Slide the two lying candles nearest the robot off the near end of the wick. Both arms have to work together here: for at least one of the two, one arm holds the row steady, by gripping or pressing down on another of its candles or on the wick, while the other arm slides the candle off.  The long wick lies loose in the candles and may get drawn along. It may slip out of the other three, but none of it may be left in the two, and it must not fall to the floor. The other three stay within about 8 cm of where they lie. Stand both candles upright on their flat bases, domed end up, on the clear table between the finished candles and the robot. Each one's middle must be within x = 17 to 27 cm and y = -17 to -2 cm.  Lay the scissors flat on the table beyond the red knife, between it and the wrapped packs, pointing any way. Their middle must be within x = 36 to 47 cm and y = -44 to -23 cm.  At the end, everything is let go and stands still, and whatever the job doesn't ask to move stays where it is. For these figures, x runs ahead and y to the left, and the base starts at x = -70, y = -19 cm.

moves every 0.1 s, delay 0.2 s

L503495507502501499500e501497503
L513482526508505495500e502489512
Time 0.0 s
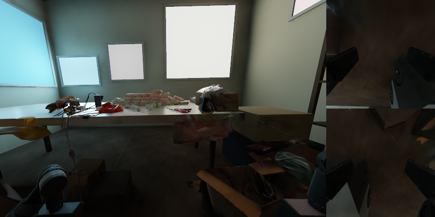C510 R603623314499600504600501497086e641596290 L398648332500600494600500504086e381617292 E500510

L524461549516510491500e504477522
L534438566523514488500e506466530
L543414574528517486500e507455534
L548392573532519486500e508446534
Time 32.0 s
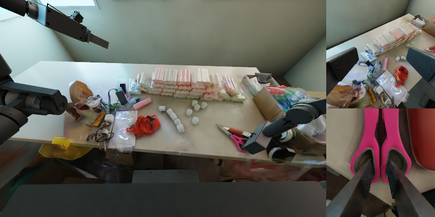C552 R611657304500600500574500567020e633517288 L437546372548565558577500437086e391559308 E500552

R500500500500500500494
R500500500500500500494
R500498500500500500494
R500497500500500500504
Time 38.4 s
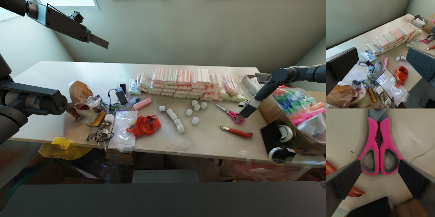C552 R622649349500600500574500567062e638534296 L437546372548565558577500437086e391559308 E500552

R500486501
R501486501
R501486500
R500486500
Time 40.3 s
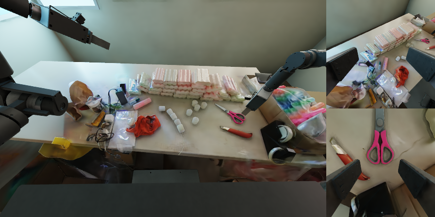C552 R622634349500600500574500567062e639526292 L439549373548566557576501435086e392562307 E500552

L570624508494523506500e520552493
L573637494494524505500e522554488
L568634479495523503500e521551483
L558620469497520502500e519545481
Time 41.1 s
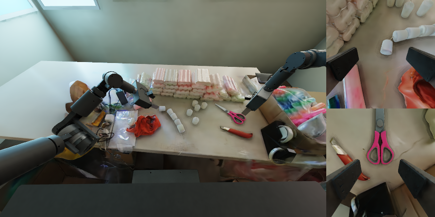C552 R622634349500600500574500567062e639526292 L486639369561577518528500404086e405596299 E500552

hold
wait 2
R493500502500501501500e497499502
R474500506500503502500e488499508
R449501508500506503500e475498516
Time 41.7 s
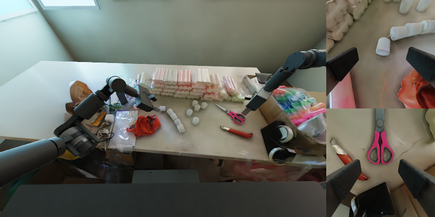C552 R622634349500600500574500567062e637526292 L488642367561577517527500404086e406598298 E500552

R427502508499508504500e462497521
R411503504498509504500e451497523
R399504497497511505500e443498522
R395505487496512505500e438499517
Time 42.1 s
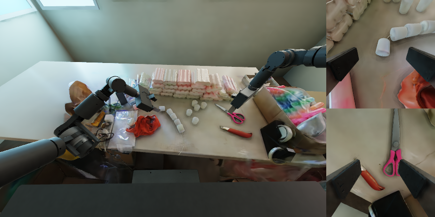C552 R598634352495600499581505559062e626525298 L488642367561577517527500404086e406598298 E500552

R395506478495512504500e436500512
R402508470495511503500e438502507
R413508466495511502500e443502501
R430507466495509501500e451503498
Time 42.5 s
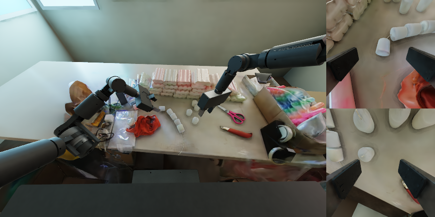C552 R555637345488599494590513541062e601524304 L488642367561577517527500404086e406598298 E500552

R448506471496507501500e463503496
R470504482497504500500e478502497
R489501493e491501499
R498500499
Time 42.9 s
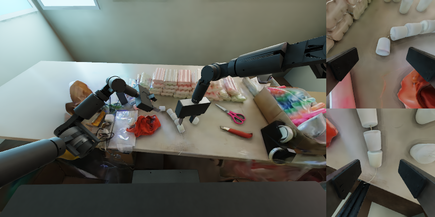C552 R528640332485598489594517529062e583525304 L488642367561577517527500404086e406598298 E500552

hold
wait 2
R500501499 L500500500500500500495
R499502499 L501501500500501500495
R499506499 L503505500499501500493
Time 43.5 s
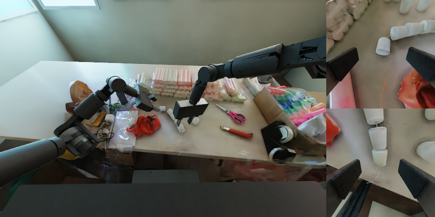C552 R527640331485598489594517528062e581526303 L488642367561577517527500404085e406598298 E500552

R499510499 L505508500499501500493
R498512498 L507510500500501500493
R498513497500501500500 L508511500500501499493e500497502
R498513498 L508511501500501499493e499495503
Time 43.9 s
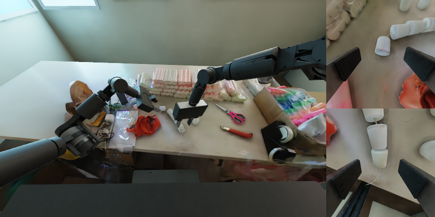C552 R527643330485598488594517528062e581527304 L489644367561577516526500403076e407598299 E500552

R498513498 L507510501500501500493
R498513497 L507510502500500500493
R498513498 L508510502500500500495
R498512498 L508509502
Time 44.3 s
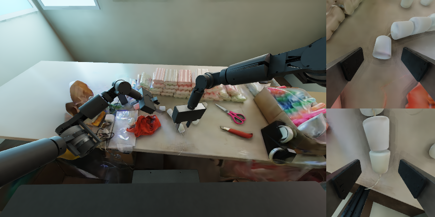C552 R526648329485598488595518527062e580531305 L492649368562577515525499403066e408597299 E500552

R498511498500501500500 L508508501
R498508499 L506506501e500493504
R499507499 L504505501e498492505
R500505499e504505503 L502503501
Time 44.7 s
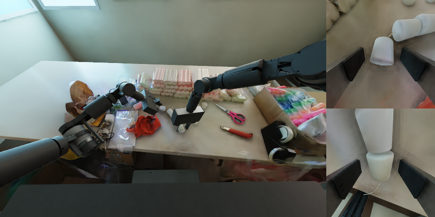C552 R525653329485598488595518526062e579534306 L496653368562577515524499403063e411596300 E500552

R500503499e505504503 L501502501
R500501500500500501495 L501501500500500500495
R500500500500500500495 L500500500500500500495
R500500500500500500493 L500500500500500500493
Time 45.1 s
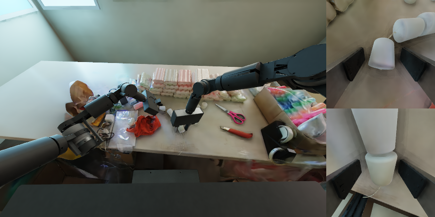C552 R524655328485598489595518526061e579535307 L496654369562577515525499403062e411594301 E500552

R499500500500500500493 L500500500500500500493
R500500500500500500493 L500500501500500500493
R500500499500500500493 L500500500500500500493
R500500500500500500493 L500500500500500500493
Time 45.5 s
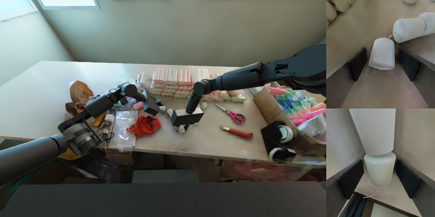C552 R524655329484598489595518525052e580536307 L496654369562577515525499403052e411594301 E500552

R500500501500500500493 L500500500500500500493
R500500500500500500493 L500500500500500500493
R500499500500500500493 L500500500500500500493
R500499500500500500493 L500500500500500500493
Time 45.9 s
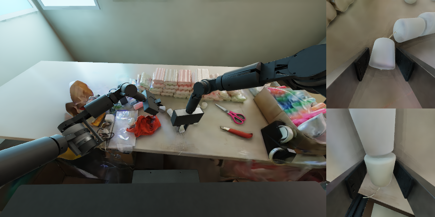C552 R524655329484598489595518525043e580536307 L496654369562577515525499403043e411594301 E500552

R500500500500500500493 L500500500500500500493
R500500500500500500493 L500500500500500500495
R500500500500500500495 L500500500500500500495
R500500500500500500495 L500499500500500500506
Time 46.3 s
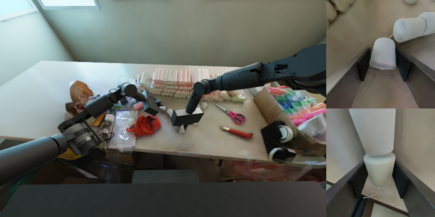C552 R524655329484598489595518525036e580536307 L496654369562577515525499403039e411594301 E500552

R500499499500500500506
R500499498
R501499496
R502499493 Le496494504
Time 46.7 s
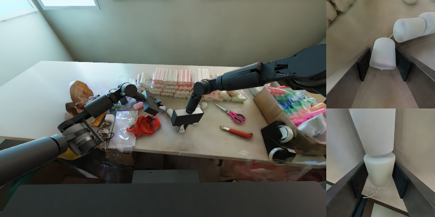C552 R524655329484598489595518525036e580535307 L496654369562577515525499403039e411594301 E500552

R503498491 Le495493504
R503498490
R503498489
R502498488500501500500
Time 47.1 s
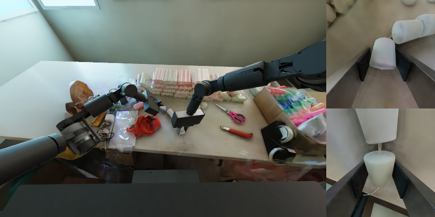C552 R525654325484598489595518526036e580533306 L497654368562577515524500403039e411593301 E500552

R502498487
R503499487501501500500
R503499487
R503498487500502500500
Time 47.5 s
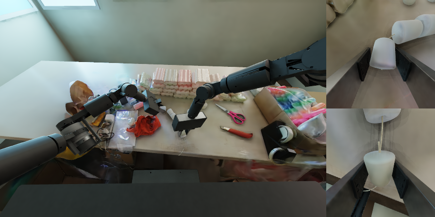C552 R526654320484598489595518525036e581530305 L497654368562577515524499403039e410593301 E500552

R503498487
R503498487 Le497495503
R502498487500501500500 Le497495503
R502498488
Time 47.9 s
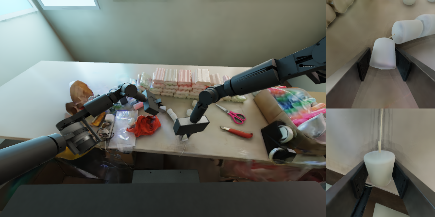C552 R527653314484598489596518523036e582527304 L497654368562577515524499403039e410592302 E500552

R503499487
R503499487500501500500
R503499487
R503499487
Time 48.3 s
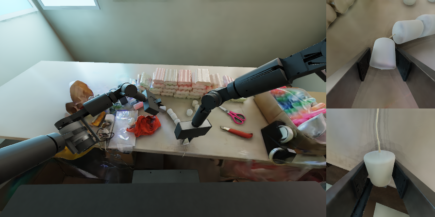C552 R528653309484598489596518522036e582524303 L497654368562577515524499403039e410592302 E500552

R503499487
R503499487
R502499487
R502499487
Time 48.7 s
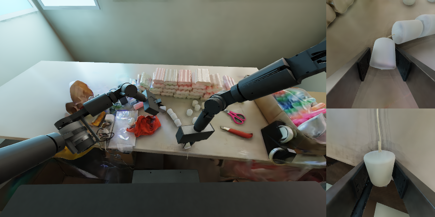C552 R530652303484598490596518521036e582522301 L497654368562577515524499403039e409591302 E500552

R503499487
R503499487
R503499487
R503499487
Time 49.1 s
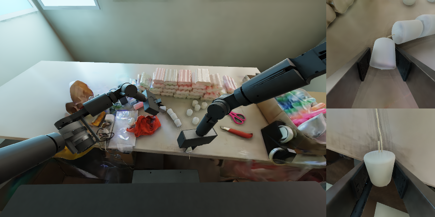C552 R531652298484598490596518520036e581519300 L497654368562577515524499403039e409591302 E500552

R503499487
R503499486
R502499486
R502499487
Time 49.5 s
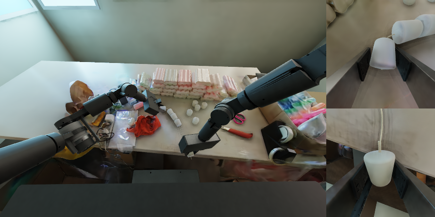C552 R532652292484598490596518520036e580517298 L497654368562577515524499403039e409591302 E500552

R503500487
R503500487
R503499487
R503499488
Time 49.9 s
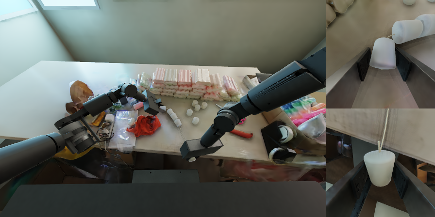C552 R533652287484598490596518520036e579516297 L497654368562577515524499403039e409591302 E500552

R502499492
R501499493
R501499492
R502499492
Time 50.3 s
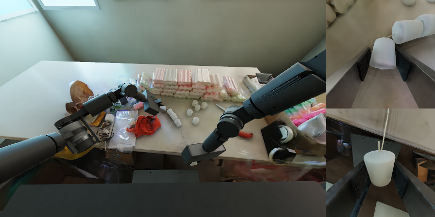C552 R534651282484598490596518521036e577514295 L497654368562577515524499403039e409591302 E500552

R502497494
R501495495
R501494496
R501494498
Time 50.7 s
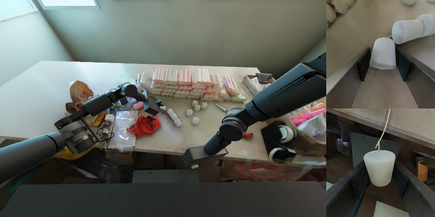C552 R535650279484598490596518521036e576513294 L497654368562577515524499403039e409591302 E500552

R500495499
R500495500
R500495500e506499502
R500496500e506500502
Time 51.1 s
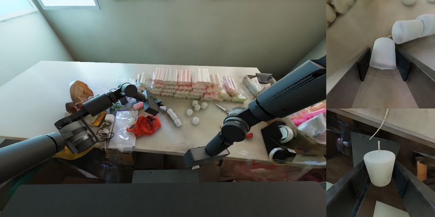C552 R535648279484598490596518521036e577511293 L497654368562577515524499403039e409591302 E500552

R500497499
R500497500
R500497500
R500497500
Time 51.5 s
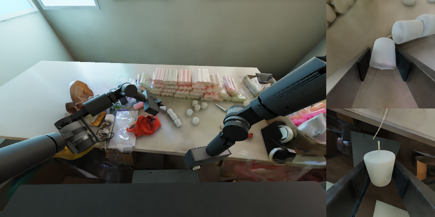C552 R535647278484598489596518521036e579511293 L497654368562577515524499403039e409591302 E500552

R500498500
R500498499
R500497499
R500497500
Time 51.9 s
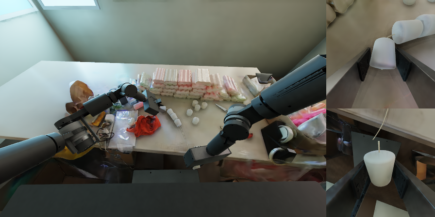C552 R535646278484598490596518521036e579510293 L497654368562577515524499403039e409591302 E500552

R500497500
R500497500
R500498500
R500498500
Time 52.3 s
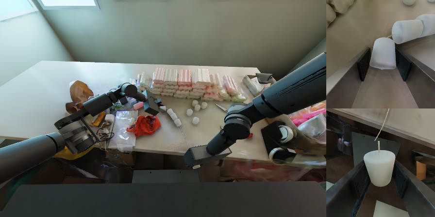C552 R535645279484598490596518521036e580509292 L497654368562577515524499403039e409591302 E500552

R500497500
R501498499
Re504501503
Re504502503
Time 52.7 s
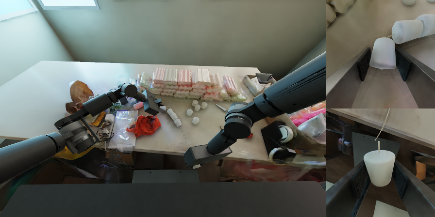C552 R535644279484598490596518521036e580509292 L497654368562577515524499403039e409591302 E500552

hold
hold
hold
hold
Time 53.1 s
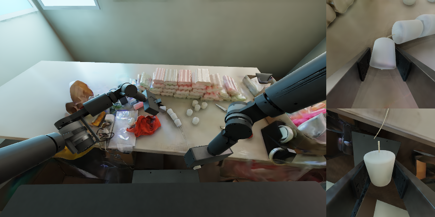C552 R535644278484598490596518521036e581509292 L497654368562577515524499403039e409591302 E500552

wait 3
R500499502501499500500
R500499503501497500500
R501500506502493501500
R502499509503490502500
R503499511504488502500
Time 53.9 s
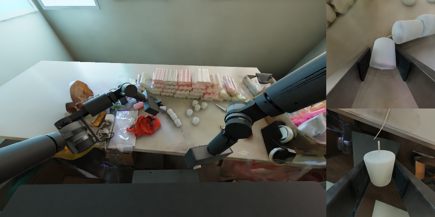C552 R536644279484598490595518524036e582509292 L497654368562577515524499403039e409591302 E500552

R503499513504486501500
R503499513504486501500
R503499513504486502500
R504498513504485502500
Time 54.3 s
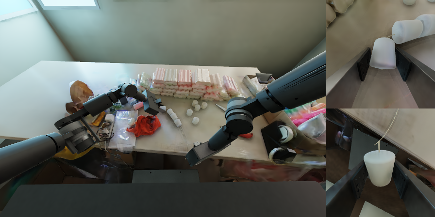C552 R537643283484598493589518543036e585510294 L497654368562577515524499403039e409591302 E500552

R504498514504485502500
R503499513504486502500
R503499513505486501500
R503499513505486501500
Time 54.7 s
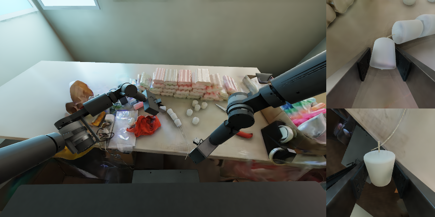C552 R538643289482598495576517563036e591511296 L497654368562577515524499403039e409591302 E500552

R503499513504486502500
R503499513504486502500
R503499513504487502500
R503499513505490505500
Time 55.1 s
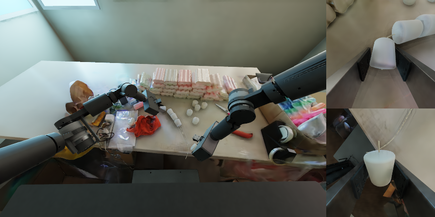C552 R539642295480598498560514579036e596513297 L497654368562577515524499403039e409591302 E500552

R503499514506493507500
R503500515507496509500
R503500514508498511500
R503500513508499512500
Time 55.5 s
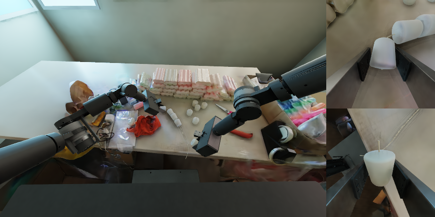C552 R540642301472596503548511587036e603514298 L497654368562577515524499403039e409591302 E500552

R503500513507499512500e518504498
R503500514507498512500e516506500
R503500514508498512500
R503499513507499512500
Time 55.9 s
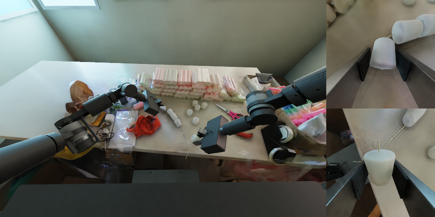C552 R541642308456589513544509589036e610515298 L497654368562577515524499403039e409591302 E500552

R503499513507499512500e521516504
R503500513507499512500e526522506
R503500513507500512500
R503501512508501512500
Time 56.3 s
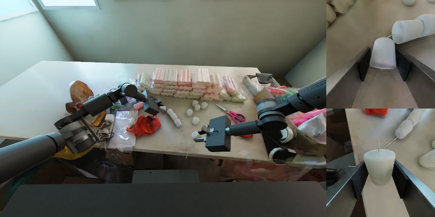C552 R542642312440578520540507591036e616520299 L497654368562577515524499403039e409591302 E500552

R503502511508502512500
R502502509508506512500
R502502507508509511500
R503504506508512511500
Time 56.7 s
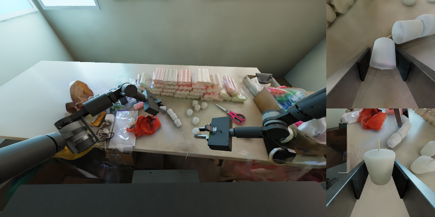C552 R543642318428562530540503591036e624532301 L497654368562577515524499403039e409591302 E500552

R502504505509513511500
R502505504508514511500
R502504504508514511500
R502505504508513511500
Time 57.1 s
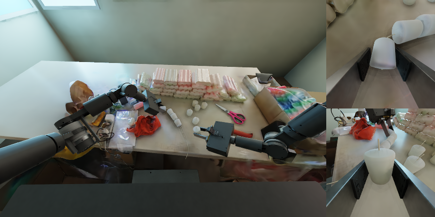C552 R543643321426545550555498584036e629551304 L497654368562577515524499403039e409591302 E500552

R502504504509513511500
R501505502508511509500
R501507501506510508500
R500509501504506506500
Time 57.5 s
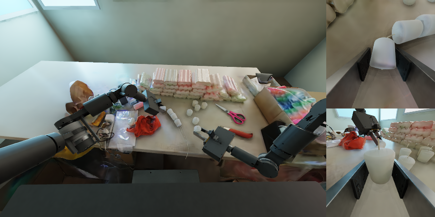C552 R545644323432526568570499571036e628574303 L497654368562577515524499403039e409591302 E500552

R500511500502503503500
R500510500
R499509499
R499507500
